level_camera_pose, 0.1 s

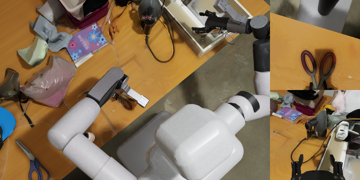R 279 978 565, -71 57 41, 48 -3 88, 70. L -71 1229 300, 0 100 0, -54 0 -84, 27. Camera 1241, 0 97 25, 100 0 0
R570744391429557541548497588070 L482807325500600500446500416027

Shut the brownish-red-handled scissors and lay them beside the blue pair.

L482806325500600500446500416000
